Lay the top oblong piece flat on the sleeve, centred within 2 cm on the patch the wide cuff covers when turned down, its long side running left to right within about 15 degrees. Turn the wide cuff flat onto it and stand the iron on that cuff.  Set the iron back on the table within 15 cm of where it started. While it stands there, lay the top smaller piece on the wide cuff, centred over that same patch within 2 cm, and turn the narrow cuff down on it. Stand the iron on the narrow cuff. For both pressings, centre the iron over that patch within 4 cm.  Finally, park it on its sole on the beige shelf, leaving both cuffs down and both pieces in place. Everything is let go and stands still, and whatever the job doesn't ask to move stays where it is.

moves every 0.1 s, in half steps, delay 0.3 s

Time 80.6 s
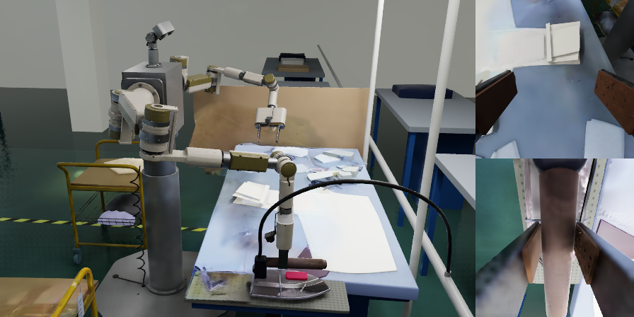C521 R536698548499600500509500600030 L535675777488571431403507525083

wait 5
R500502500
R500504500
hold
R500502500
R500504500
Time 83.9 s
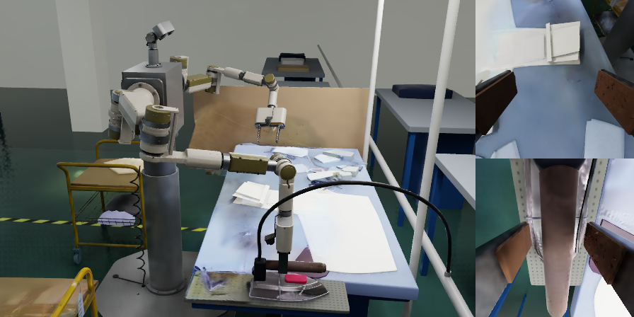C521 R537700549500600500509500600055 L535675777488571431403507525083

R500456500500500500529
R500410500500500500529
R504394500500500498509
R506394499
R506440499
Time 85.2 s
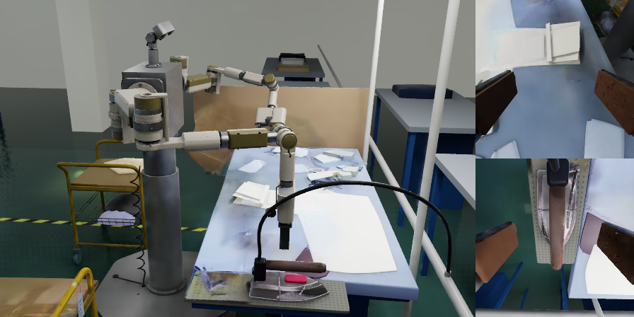C521 R537678549500600499509501600084 L535675777488571431403507525083

hold
hold
hold
hold
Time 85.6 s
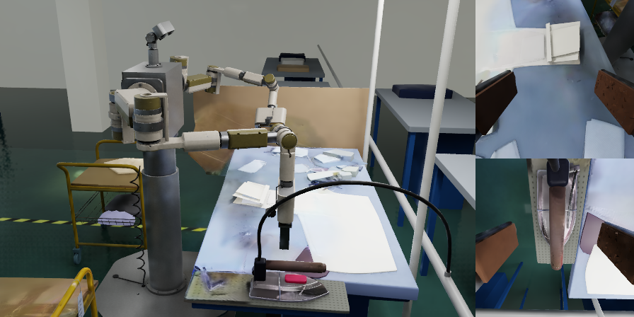C521 R537678549500600499509501600084 L535675777488571431403507525083

hold
hold
hold
hold
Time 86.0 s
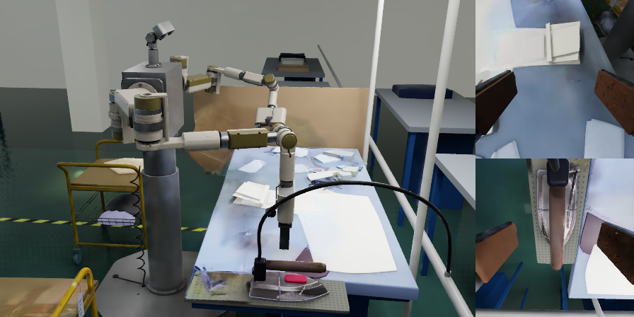C521 R537678549500600499509501600084 L535675777488571431403507525083

done
